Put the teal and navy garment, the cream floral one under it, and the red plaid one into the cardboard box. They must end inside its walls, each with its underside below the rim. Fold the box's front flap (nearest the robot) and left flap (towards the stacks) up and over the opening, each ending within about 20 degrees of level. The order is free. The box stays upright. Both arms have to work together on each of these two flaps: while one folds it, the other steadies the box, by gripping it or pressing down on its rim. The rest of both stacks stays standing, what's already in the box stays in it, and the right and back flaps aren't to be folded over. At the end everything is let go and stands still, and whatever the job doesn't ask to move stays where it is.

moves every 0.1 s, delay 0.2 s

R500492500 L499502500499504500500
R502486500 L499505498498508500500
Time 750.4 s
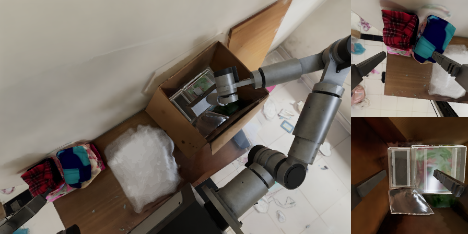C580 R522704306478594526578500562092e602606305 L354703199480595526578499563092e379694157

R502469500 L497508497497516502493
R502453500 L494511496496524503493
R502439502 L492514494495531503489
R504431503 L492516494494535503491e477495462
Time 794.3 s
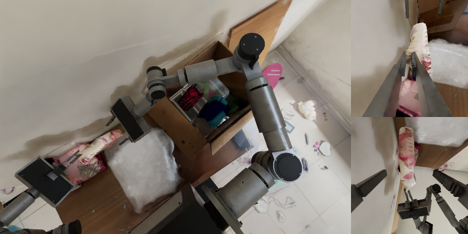C580 R435688264436568465556511418090e551626314 L403682246536568564566529431009e381690166

R489513492499500500493
R492508496500500500493e490499496
R495506496500500500495e492497497
R498503498500500500460
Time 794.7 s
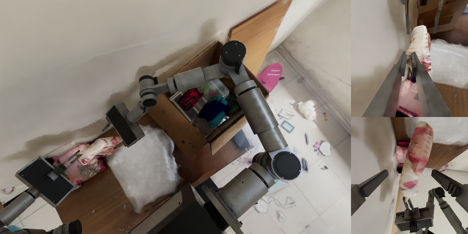C580 R427697259436568464556510418084e542631312 L404682246536568564566529431009e382690166

R499501500500500500460
R500500500500500500460
R500500500501500500460
R500500500500500500460
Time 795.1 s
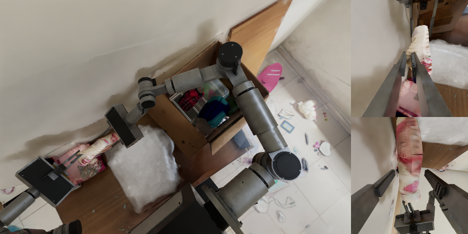C580 R426698258436568465556510418051e540630311 L404682246536568564567529431009e382690166

R500500500500500500462
R500500500500500500463
R500500500500500500463
hold
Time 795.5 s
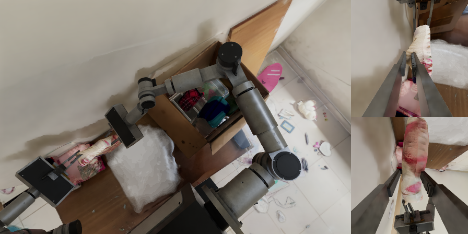C580 R425698258436568465556510418037e540630311 L404682246536568564566529431009e382690166

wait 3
L501500500500500500517
L500500500500500500517
L500500500500500500511
hold
hold
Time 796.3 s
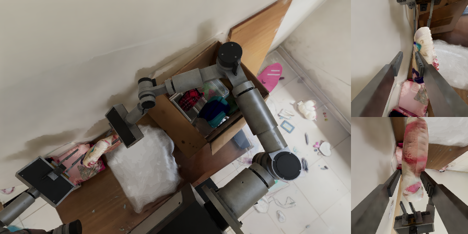C580 R426699258436568465556510418037e540630311 L404682246536568564567529431025e382690166

hold
R504495502 L498499499
R508489503 L497499499
R516477507 L494498497
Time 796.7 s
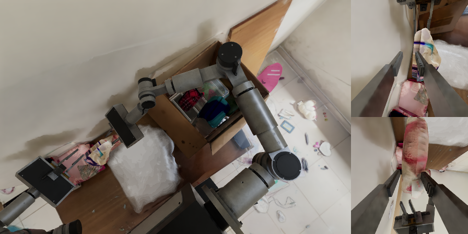C580 R426698258436568465556510418037e541629311 L404682246537568564567529431025e382690166

R523467511 L491496494
R531456514 L491496494
R537449517 L492495494
R539447517507490510490 L502497500500501498500
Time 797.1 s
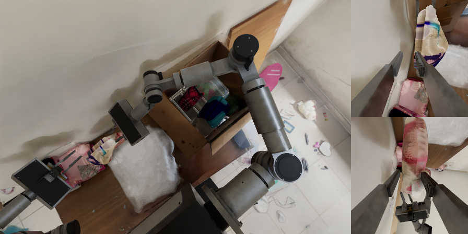C580 R434687261436568464557510418037e550624313 L402681245537567564567528431025e380690165

R539447516513481520490 L511500505500501496500
R541448517513479523490 L516501508500501496500
R542449516513478523490 L519502510500501497500
R545453516514479523490 L524502513500501496500
